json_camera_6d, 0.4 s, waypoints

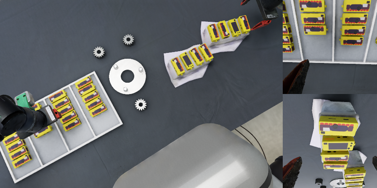R 355 -263 833, -29 24 92, 27 95 -16, 86. L -288 94 757, 0 18 98, 87 -49 9, 87. Camera 919, 0 -18 -98
{"right": {"position": [0.355, -0.263, 0.833], "rotation": [0.916, -0.206, 0.345, 0.275, 0.948, -0.163], "gripper": 0.086}, "left": {"position": [-0.288, 0.094, 0.757], "rotation": [-0.496, -0.854, 0.158, 0.868, -0.488, 0.090], "gripper": 0.087}}

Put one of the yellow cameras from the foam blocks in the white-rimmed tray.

{"right": {"position": [0.375, -0.260, 0.862], "rotation": [0.898, -0.153, 0.412, 0.239, 0.957, -0.166], "gripper": 0.086}, "left": {"position": [-0.288, 0.094, 0.757], "rotation": [-0.498, -0.853, 0.157, 0.867, -0.489, 0.091], "gripper": 0.087}}
